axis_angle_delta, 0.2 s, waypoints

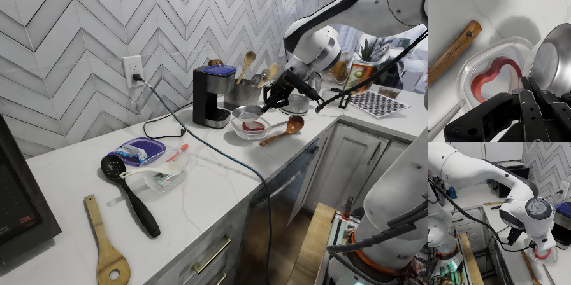R 459 -295 139, 41 28 -87, 72 48 50, 3. Camera 157 495 478, 48 -70 -53, -80 -59 5

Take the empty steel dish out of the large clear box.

position: 0.3 5.5 -0.3; rotation: -0.13 -0.26 -0.96 0.9; gripper: 0.0
